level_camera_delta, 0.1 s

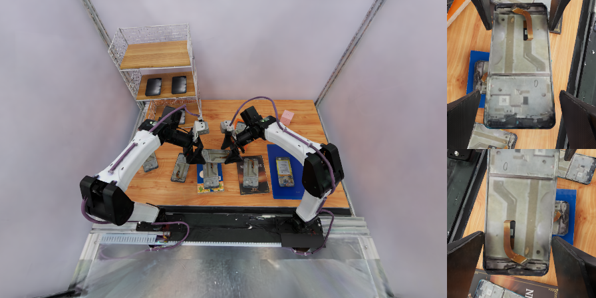R -2 683 378, -86 43 -27, -21 18 96, 76. L -96 653 366, 79 62 3, 19 -20 -96, 84. Camera 864, -1 86 51, 100 1 0

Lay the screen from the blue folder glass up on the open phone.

R500500500500500500486 L501498501500500499500
